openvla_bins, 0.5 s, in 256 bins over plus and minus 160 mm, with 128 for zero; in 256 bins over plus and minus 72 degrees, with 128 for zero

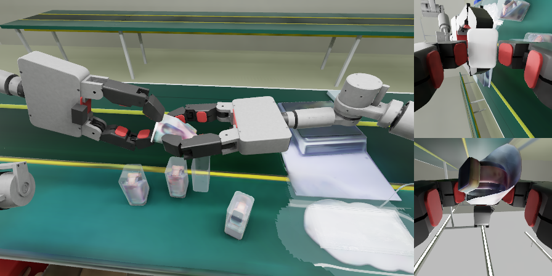R -98 -20 516, -100 8 5, 2 66 -75, 53. L -128 -27 509, 93 28 24, -37 68 63, 35. Base. Head 0 42. Camera 601, -1 -74 -67

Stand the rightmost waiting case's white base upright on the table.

128 128 129 131 128 128 91 128 128 129 125 128 127 174 128 128 128 128 128
